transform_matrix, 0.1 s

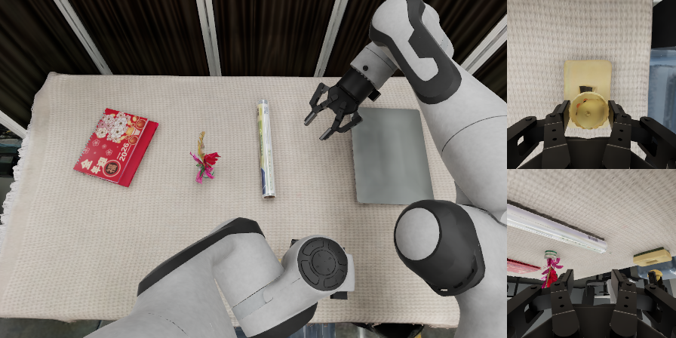R 634 -139 146, -57 58 -59, -71 -70 1, 46. L 284 -92 87, 0 0 -100, -100 -2 0, 44. Camera 245 2 846, 36 1 -93, 7 -100 1
right matrix: 0.408 -0.712 -0.571 0.634 -0.420 -0.702 0.575 -0.139 -0.811 0.005 -0.586 0.146; gripper: 0.046
left matrix: 0.016 -1.000 -0.002 0.284 -1.000 -0.016 -0.005 -0.092 0.005 0.002 -1.000 0.087; gripper: 0.044

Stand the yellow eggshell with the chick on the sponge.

right matrix: 0.408 -0.712 -0.571 0.634 -0.421 -0.702 0.574 -0.139 -0.810 0.006 -0.586 0.146
left matrix: 0.013 -0.999 0.043 0.288 -0.990 -0.019 -0.141 -0.097 0.142 -0.040 -0.989 0.071; gripper: 0.004
